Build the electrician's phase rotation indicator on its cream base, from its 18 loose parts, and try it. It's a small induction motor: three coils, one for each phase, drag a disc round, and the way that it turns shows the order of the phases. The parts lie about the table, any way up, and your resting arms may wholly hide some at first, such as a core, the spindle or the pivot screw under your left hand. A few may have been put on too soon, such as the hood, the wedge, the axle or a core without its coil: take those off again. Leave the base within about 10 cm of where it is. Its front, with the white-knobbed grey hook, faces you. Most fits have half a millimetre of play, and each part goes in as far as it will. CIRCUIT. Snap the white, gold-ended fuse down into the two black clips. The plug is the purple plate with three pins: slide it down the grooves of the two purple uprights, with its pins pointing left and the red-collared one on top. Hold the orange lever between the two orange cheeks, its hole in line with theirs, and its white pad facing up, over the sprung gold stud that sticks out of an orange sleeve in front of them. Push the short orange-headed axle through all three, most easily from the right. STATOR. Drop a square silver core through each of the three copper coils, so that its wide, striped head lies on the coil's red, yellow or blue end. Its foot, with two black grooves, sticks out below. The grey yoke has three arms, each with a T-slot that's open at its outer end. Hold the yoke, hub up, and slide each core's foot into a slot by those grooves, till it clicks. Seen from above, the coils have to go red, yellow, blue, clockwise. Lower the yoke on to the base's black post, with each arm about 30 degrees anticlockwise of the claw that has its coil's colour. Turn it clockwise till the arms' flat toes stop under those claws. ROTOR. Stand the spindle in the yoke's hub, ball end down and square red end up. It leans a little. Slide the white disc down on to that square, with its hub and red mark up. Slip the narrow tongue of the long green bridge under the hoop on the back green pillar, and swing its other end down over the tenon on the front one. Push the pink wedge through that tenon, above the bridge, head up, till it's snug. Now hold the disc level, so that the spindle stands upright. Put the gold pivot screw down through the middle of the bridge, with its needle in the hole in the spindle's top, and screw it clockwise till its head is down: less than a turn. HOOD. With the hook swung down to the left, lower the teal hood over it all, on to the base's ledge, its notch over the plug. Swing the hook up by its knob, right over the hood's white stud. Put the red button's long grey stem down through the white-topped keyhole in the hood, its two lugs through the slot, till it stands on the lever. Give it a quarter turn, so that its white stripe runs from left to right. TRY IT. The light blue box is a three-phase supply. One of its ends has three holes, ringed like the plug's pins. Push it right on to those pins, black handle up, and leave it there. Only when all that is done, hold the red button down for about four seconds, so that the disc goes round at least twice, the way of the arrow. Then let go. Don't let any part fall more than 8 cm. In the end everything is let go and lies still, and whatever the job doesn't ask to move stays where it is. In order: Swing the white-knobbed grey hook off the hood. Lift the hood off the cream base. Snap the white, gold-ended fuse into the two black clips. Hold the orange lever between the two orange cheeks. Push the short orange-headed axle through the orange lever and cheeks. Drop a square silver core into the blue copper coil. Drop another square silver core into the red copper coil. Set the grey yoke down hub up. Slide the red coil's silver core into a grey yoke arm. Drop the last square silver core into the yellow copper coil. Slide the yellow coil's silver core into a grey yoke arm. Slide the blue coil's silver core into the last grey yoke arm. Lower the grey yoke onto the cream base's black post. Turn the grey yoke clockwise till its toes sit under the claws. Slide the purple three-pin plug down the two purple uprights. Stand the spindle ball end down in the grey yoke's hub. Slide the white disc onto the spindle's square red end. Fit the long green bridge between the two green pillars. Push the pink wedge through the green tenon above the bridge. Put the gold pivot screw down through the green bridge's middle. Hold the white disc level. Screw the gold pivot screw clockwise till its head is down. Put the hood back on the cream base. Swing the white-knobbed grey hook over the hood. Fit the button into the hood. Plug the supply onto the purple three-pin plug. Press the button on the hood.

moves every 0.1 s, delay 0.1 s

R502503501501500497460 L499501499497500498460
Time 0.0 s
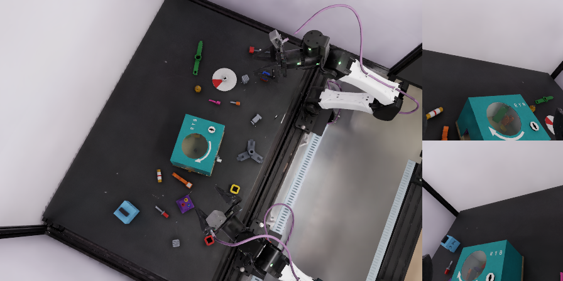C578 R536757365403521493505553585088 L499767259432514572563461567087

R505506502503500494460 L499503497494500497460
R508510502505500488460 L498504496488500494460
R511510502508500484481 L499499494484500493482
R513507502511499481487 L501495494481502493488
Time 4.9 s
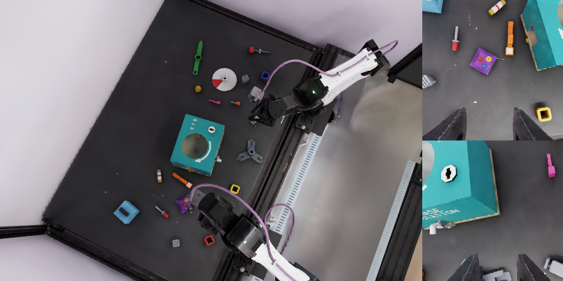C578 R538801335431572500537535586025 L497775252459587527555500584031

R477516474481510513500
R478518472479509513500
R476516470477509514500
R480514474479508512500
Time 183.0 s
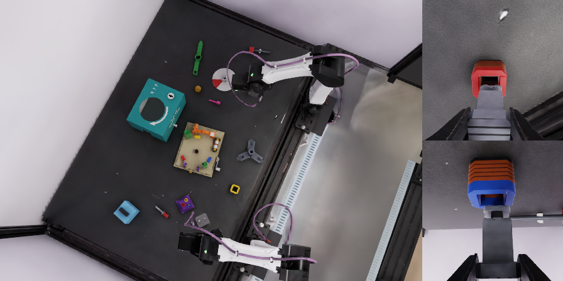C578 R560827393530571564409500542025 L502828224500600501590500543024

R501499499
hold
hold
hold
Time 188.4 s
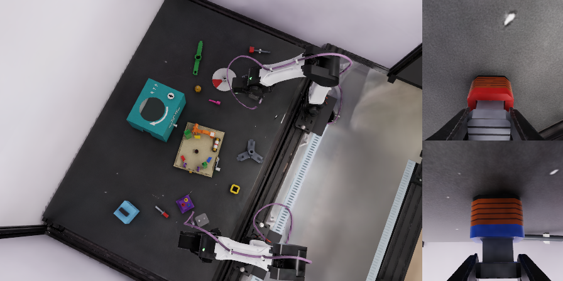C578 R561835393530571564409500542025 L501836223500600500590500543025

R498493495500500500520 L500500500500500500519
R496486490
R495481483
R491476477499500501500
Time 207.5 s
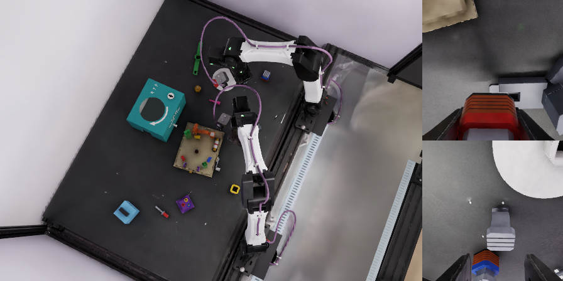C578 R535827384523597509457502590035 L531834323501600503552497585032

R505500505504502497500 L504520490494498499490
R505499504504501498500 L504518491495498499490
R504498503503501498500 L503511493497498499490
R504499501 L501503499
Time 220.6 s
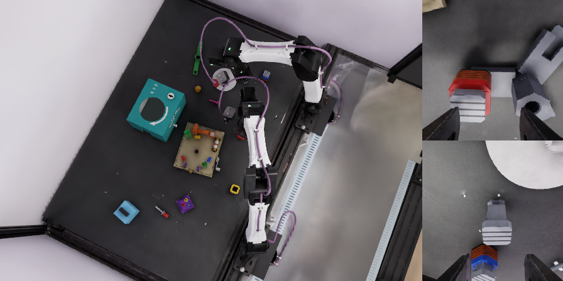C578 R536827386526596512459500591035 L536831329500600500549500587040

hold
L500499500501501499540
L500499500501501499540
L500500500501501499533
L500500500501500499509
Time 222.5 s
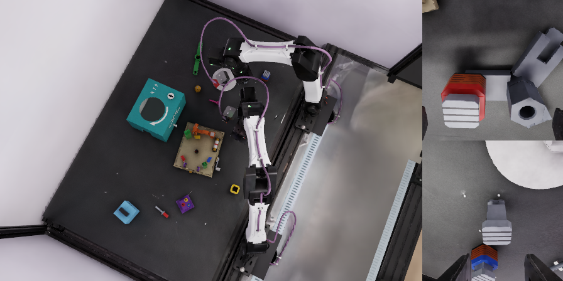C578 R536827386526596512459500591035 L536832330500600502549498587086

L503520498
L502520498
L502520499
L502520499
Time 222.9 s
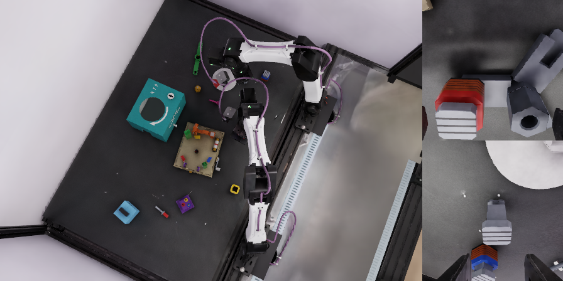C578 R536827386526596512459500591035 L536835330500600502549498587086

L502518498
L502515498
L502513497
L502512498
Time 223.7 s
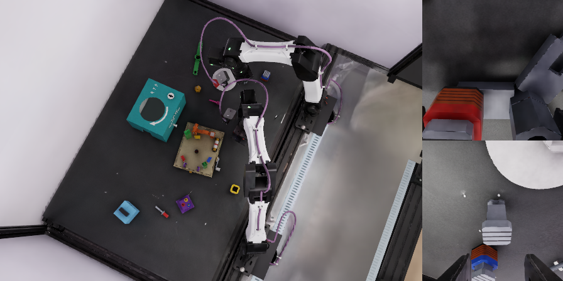C578 R536827386526596512459500591035 L537840330500600499550500587086

hold
hold
hold
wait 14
L500498501501500501460
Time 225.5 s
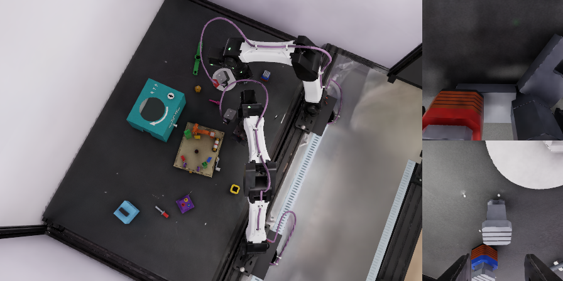C578 R536827386526596512459500591035 L537840330500600499550500587086

L500499501501500501460
L500499500501500500460
L500499500501500500460
L500499499500500500460
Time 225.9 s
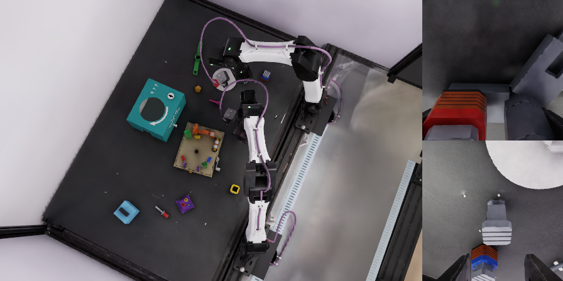C578 R536827386526596512459500591035 L537840330500600500550500587068

L500499500500500500460
hold
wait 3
L500499501500500500514
L500499501500500500514
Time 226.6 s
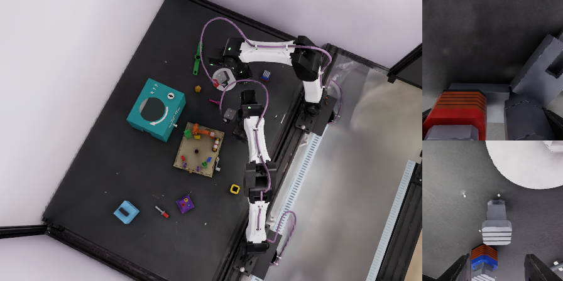C578 R536827386526596512459500591035 L537840330500600500550500587068

L500499501501500500513
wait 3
R502507501 L500491499
R504513502499500501500 L500483499
R506520503 L500473500
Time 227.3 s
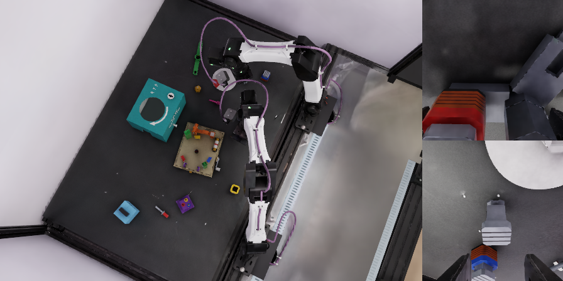C578 R536827386525596512459499591035 L537840330500600500550500587080

R509526502 L500463501
R509525503 L500450502
R507523503 L500444500502501502500
R505518502 L500452497
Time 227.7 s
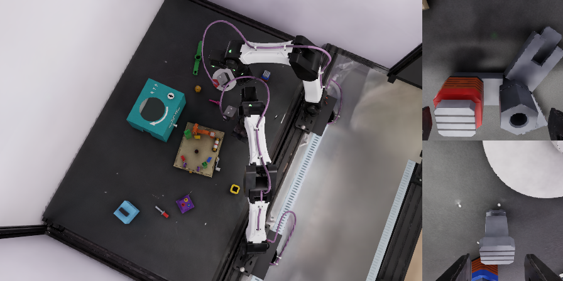C578 R538833387525596512459499591035 L537831332500600502550499587080

R505513501 L501452494501501502500
R505509500 L501452491500501502500
R506508499 L502455492500502502500
R507507499 L501457493502502503500
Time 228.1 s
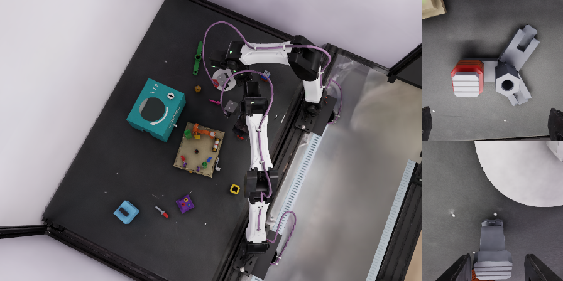C578 R537835387523597512459498591035 L536819332498600504551497586080

R508507499 L501464492501502503500
R507505499 L501469491502501502500
R504503499 L501467494505501502500
L501471495506501502500
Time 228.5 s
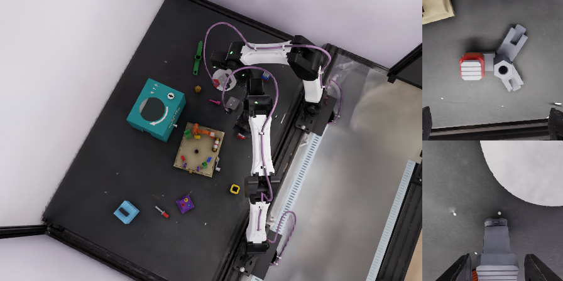C578 R539836387525596511459500591035 L536809331496600508551496586080

L501471497507502502500
L501473497507502502500
L500476496506502502500
L496476492504502502500
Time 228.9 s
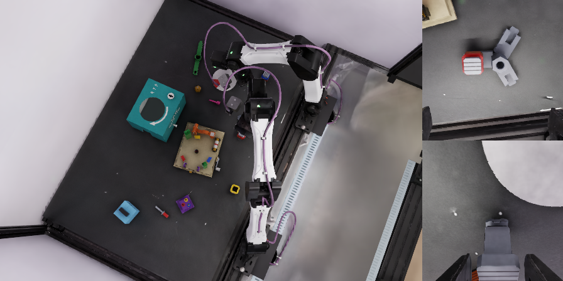C578 R539836387524596511459500591035 L536803331494599513552492585080

L493476486502502503500
L490479482500502503500
L488481479500502503500
L486485475498502503500
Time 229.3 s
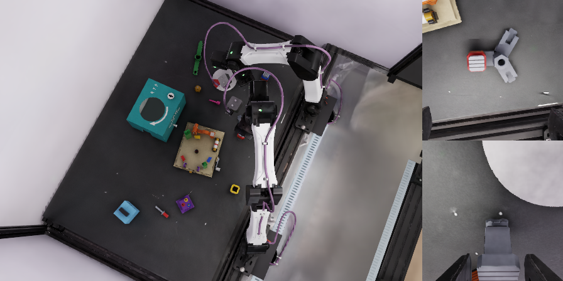C578 R539836387524596511459500591035 L536796327492598516553490584080

L483488473496502503500
L478491468495503504500
L475493462493503504500
L478496465493503504500
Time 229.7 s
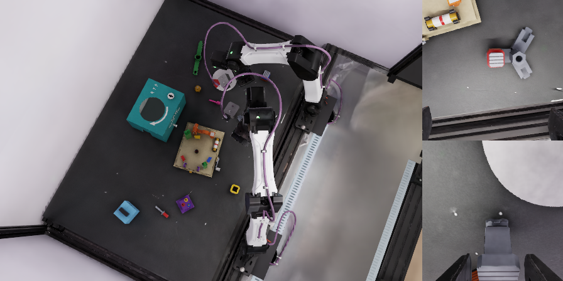C578 R539836387524596511459500591035 L531794318490599512554495584080

L477494466498503504500
L476497464500504505500
L474500460502504505500
L478496477504504504500
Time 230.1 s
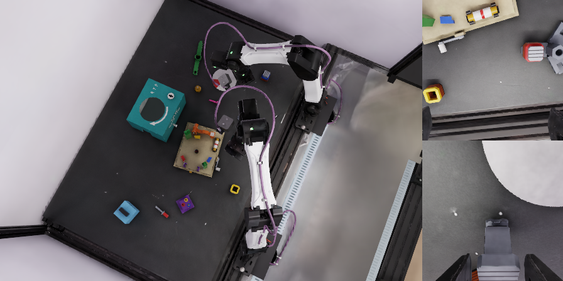C578 R539837387524596511459500591035 L526793307488599508555500584080

L478496481506504505500
L477499482505505505500
L474505471503505505500
L478500480504504504500
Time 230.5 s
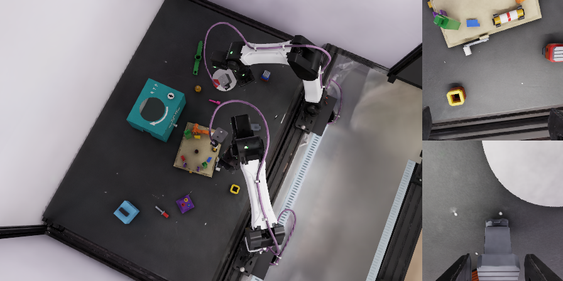C578 R539837387524596511459500591035 L520792296485598511556500583080

L478497481505504505500
L478499480505505505500
L474504471503505505500
L479502479502504504500
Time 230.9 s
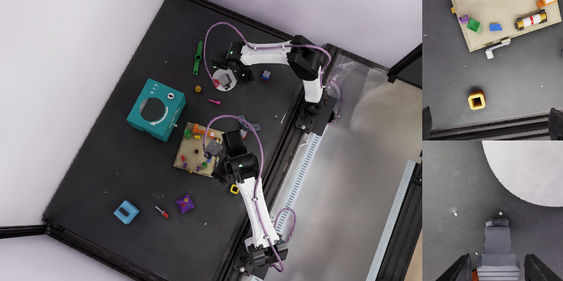C578 R539837387524596511459500591035 L514792287482597515558499582080

L480499480503505505500
L479501480503506504500
L474505471502505504500
L479502479502505503500
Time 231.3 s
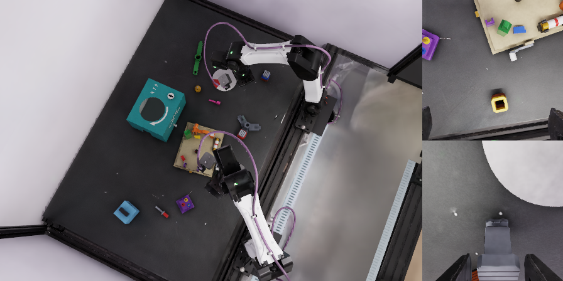C578 R539837387524596511459500591035 L507792275477596516558500582080

L482500482504506503500
L482502481503507502500
L477505473503507502500
L483503482503506502500
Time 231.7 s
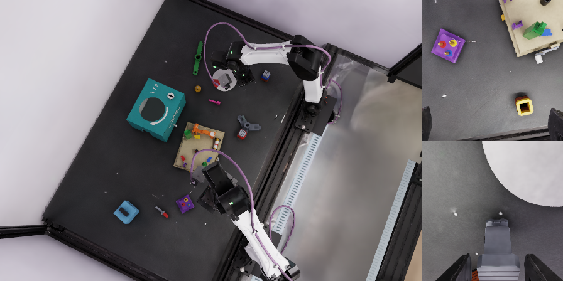C578 R539837387524596511459500591035 L501792265474595518558501581080

L484501484503508502500
L484502487503508501500
L481503483503507501500
L483503485503507501500
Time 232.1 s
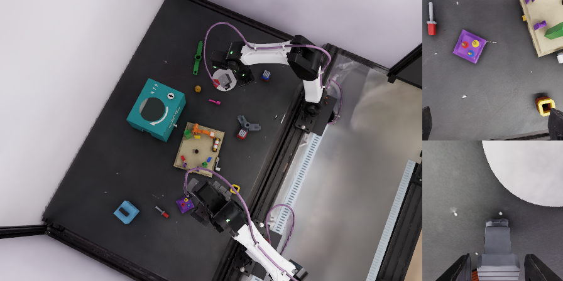C578 R539837387524596511459500591035 L496791256471594519558502581080

L489502494503508501500
L490502498503508500500
L491502499503507500500
L490503499503505500500
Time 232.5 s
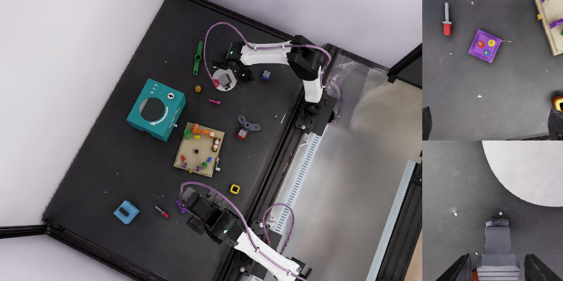C578 R539837387524596511459500591035 L494791251471594520561502579080

L491503500503505500500
L491502501503505500500
L491501500503504500500
L491501500503504500500
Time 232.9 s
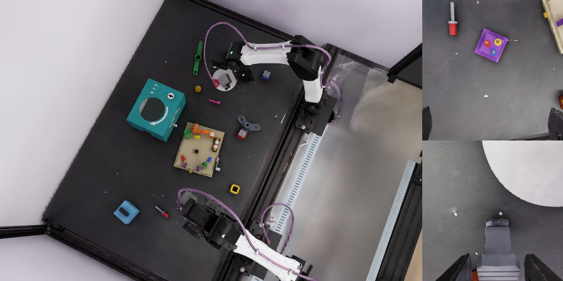C578 R539837387524596511459500591035 L492792248471593520562502579080

L492502502503504500500
L494502504504504500500
L495502506504504500500
L495501507504503500500
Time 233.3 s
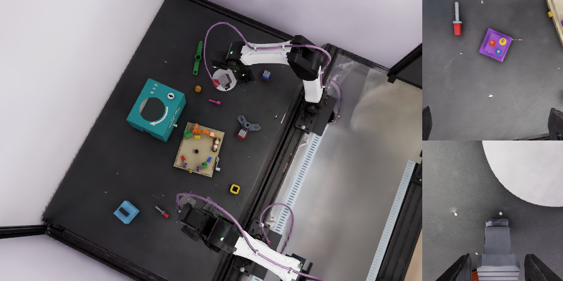C578 R539837387524596511459500591035 L491792246471593521563502578080

L495501508503503500500
L495501508503502500500
L495501508503502500500
L495501507503502499500
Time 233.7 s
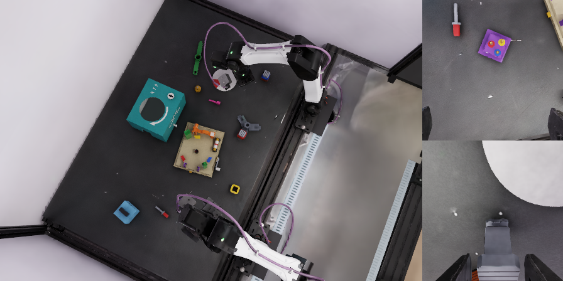C578 R539837387524596511459500591035 L491792247471593522563502577080

L496502505
L497503503
L498502502
hold
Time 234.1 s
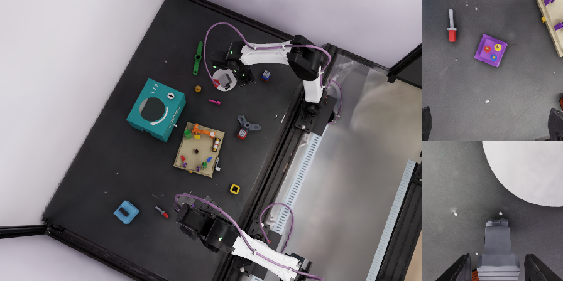C578 R539837387524596511459500591035 L490792248472593525564499576080

hold
R501500500500500501465
R501500500500500501465
R500500500500500501477
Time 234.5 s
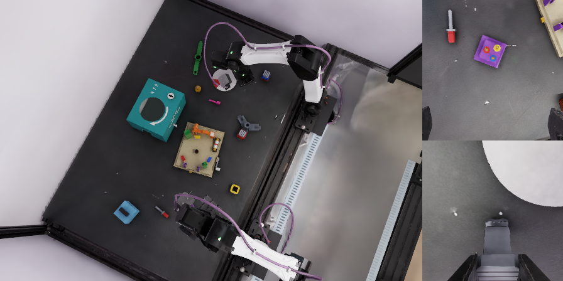C578 R539837387525596511459500591024 L490792249472593525565499576080

R500500500500500501477
R500500500500500501477
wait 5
R500492500 L499498492
R500483500 L497497486
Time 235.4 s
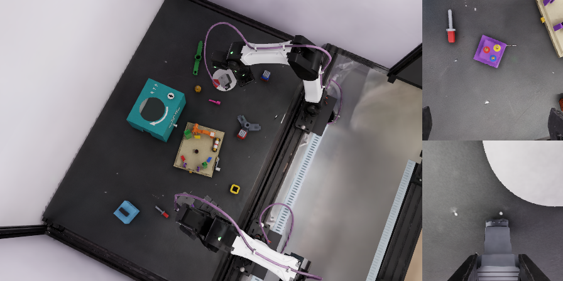C578 R539837387524596511459500591024 L490792248472593525564499576080

R501471500 L495494474
R500460500 L495491467
R496455500501498503490 L495488462500504500500
R493455499501496504490 L495484461500506501500
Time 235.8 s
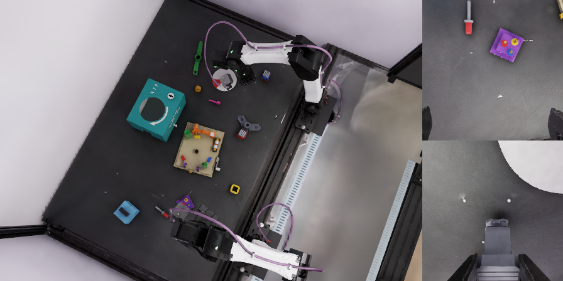C578 R540833386527596510459502591024 L487792239471593522560499580080

R496465499501496503490 L499487474500508501500
R496468488500491502490 L500489480501508500500
R494469478500487503490 L502490484501508500500
R491469465500481504490 L501491489502507500500
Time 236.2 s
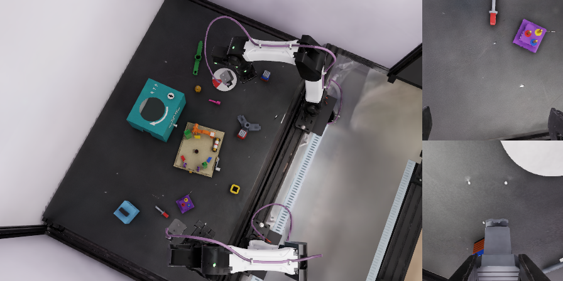C578 R540827385527596510456502590024 L485789228471593521560501580080

R488470457500477506490 L502492496502506500500
R489475465500481505490 L504494504502506500500
R491481465499480504490 L504494506502504500500
R492486463499478503490 L503494505502503501500
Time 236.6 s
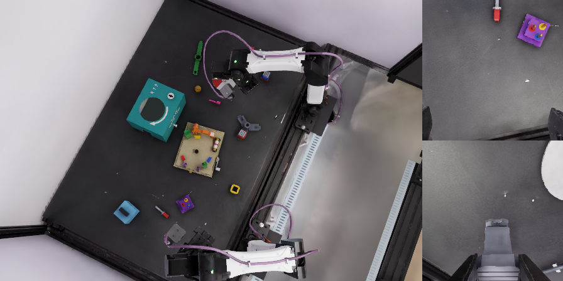C578 R538821373522596515438502578024 L484789225472593522563500578080

R493487471499482503490 L503494504
R494488467499480504490 L502495504
R494489467499479504490 L502496503
R494490462499475504490 L502498501
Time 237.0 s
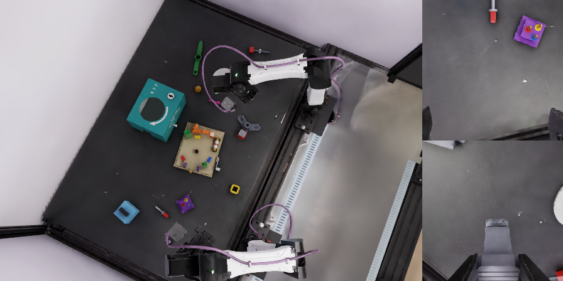C578 R537821364519597518426502567024 L485788226472593524564500576080

R492491457499472504490 L501499501
R491492458499472504490
R490492460499472505490
R489491461499472505490
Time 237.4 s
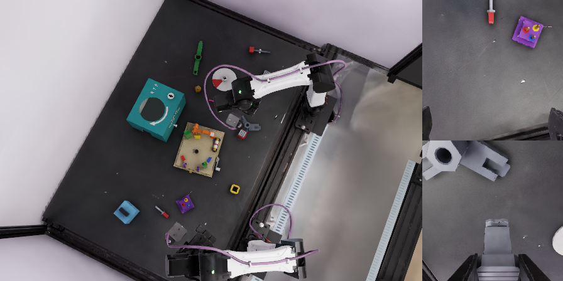C578 R536820349514597521409504542024 L485787226472593525565499576080

R488491461499471505490
R487491462499471505490
R484490462499471506490
R482490461499471506490
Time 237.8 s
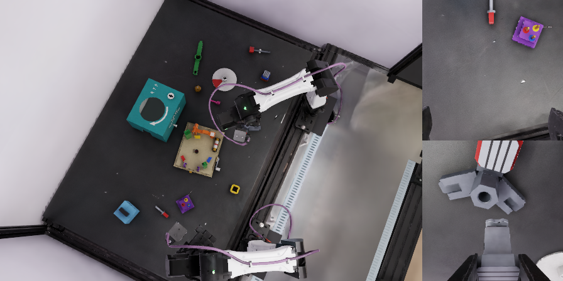C578 R537821338508597522401505516024 L485787226472593525565499576080

R480490460499471507490
R479491459500471506490
R480493459500471506490
R480492458500470506490
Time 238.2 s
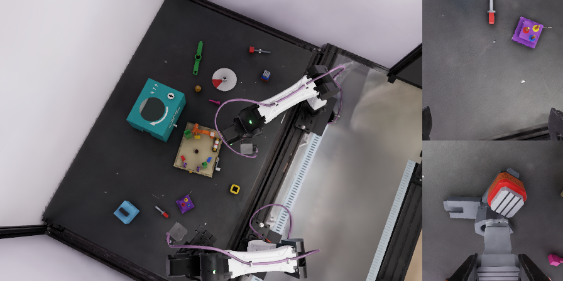C578 R536820328502598522400504492024 L485787226472593525565499576080

R481492457500470506490
R481491456500470506490
R480491455500470506490
R481492454500470506490
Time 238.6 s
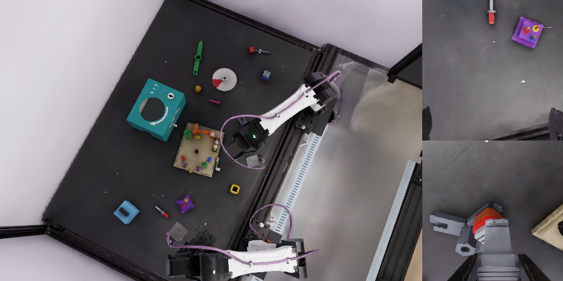C578 R534820314495598521408503462024 L485787226472593525565499576080

R481491454500470506490
R482491452500470507490
R482491450500470507490
R483491448500470507490
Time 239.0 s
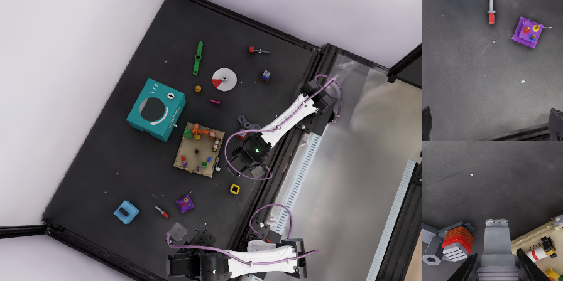C578 R532820303489598519420503441024 L485787226472593525565499576080

R483491446500470506490
R485491460500478506490
R486492460500479506490
R487492459501479506490
